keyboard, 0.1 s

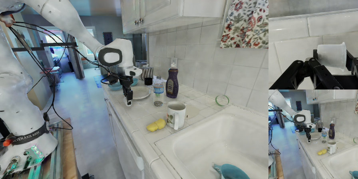R -60 321 591, -1 100 0, -32 -1 95, 49. Camera 376, -3 38 92, 100 7 0

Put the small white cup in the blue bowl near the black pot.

> r7 w17 x40
